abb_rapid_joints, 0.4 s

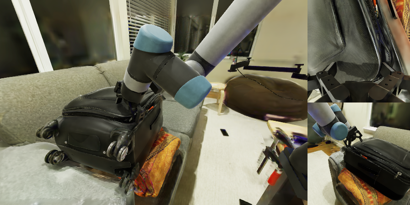R joints -180 -69 123 -178 -100 104, 599 88 386, 54 -18 -82, -79 24 -57, 85. Camera 315 398 610, 42 -80 -43, -89 -46 -1
MoveAbsJ [-180.2,-68.7,123.3,-178.3,-100.3,103.9], vmax, fine, tool0;
g_MoveTo 84.9;

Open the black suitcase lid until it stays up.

MoveAbsJ [-179.3,-66.9,126.5,-192.2,-102.8,102.7], vmax, fine, tool0;
g_MoveTo 85.0;
